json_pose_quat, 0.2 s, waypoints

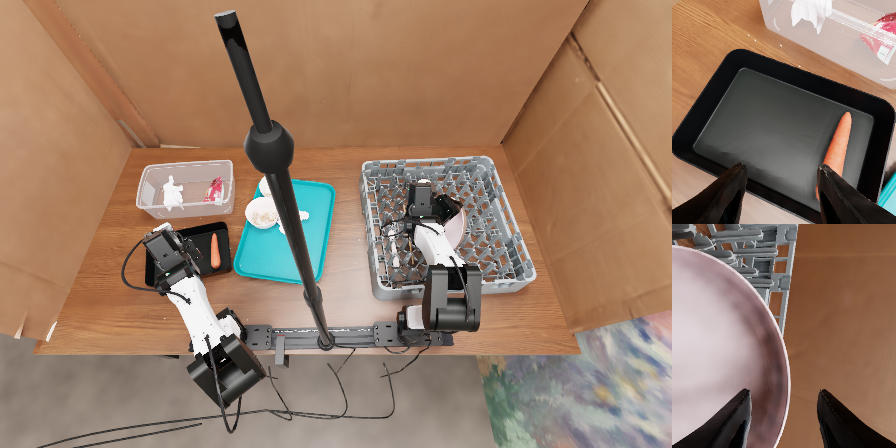R 331 -407 203, 41 -83 -38, 14 -35 93, 35. L 218 407 175, 57 41 -71, 58 -81 0, 42. Camera -158 -20 1018, 48 -3 -88, -3 -100 1
{"right": {"position": [0.331, -0.407, 0.203], "rotation": [0.542, 0.811, 0.175, 0.133], "gripper": 0.035}, "left": {"position": [0.218, 0.407, 0.175], "rotation": [0.117, -0.880, -0.282, -0.363], "gripper": 0.042}}

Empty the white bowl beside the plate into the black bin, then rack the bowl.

{"right": {"position": [0.322, -0.387, 0.227], "rotation": [0.547, 0.808, 0.154, 0.156], "gripper": 0.036}, "left": {"position": [0.242, 0.395, 0.169], "rotation": [0.086, -0.887, -0.271, -0.363]}}
